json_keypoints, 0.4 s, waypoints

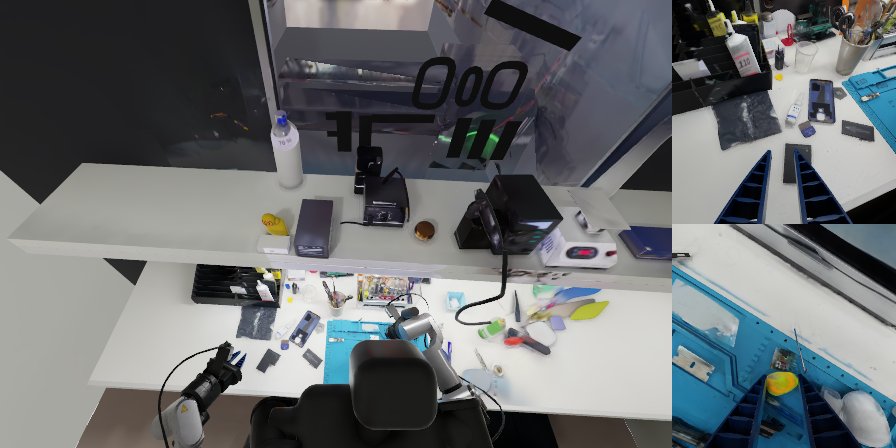R 391 -190 13, 27 15 -95, 50 -87 0, 29. L 239 406 229, 74 -32 -59, -38 -93 3, 20. Camera -42 78 1303, 64 -1 -77, -1 -100 1
{"right": {"points": [358.6, -209.0, 126.9, 378.8, -169.1, 12.9, 403.4, -211.9, 12.9]}, "left": {"points": [149.9, 444.5, 299.5, 231.5, 387.8, 229.2, 246.6, 425.2, 228.2]}}

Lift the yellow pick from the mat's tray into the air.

{"right": {"points": [358.4, -209.3, 146.0, 380.0, -171.6, 31.9, 401.9, -209.9, 32.0]}, "left": {"points": [150.0, 444.5, 299.7, 231.5, 387.9, 229.3, 246.6, 425.1, 228.3]}}
